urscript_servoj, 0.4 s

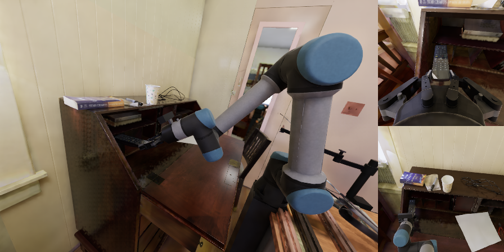R joints -163 -72 127 -199 -92 2, 550 297 139, 78 20 -60, 24 -97 0, 47. Camera 193 678 422, 39 -86 -32, -87 -46 17
servoj([-2.8473, -1.2553, 2.2201, -3.4660, -1.6078, 0.0290])
rq_move(115)

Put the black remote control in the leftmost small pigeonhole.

servoj([-2.8701, -1.1784, 2.2377, -3.5567, -1.5759, 0.0086])
rq_move(236)
